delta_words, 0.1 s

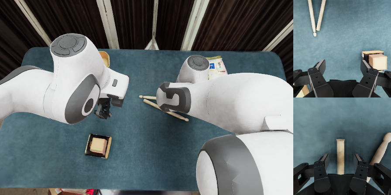R 162 814 311, -1 100 0, -11 -1 -99, 51. L -121 611 216, 8 100 -2, -22 0 -97, 70. Camera 837, 1 93 37, 100 -1 0

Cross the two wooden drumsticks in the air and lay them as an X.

R right 0 close 4 L right 0 tipaway 0
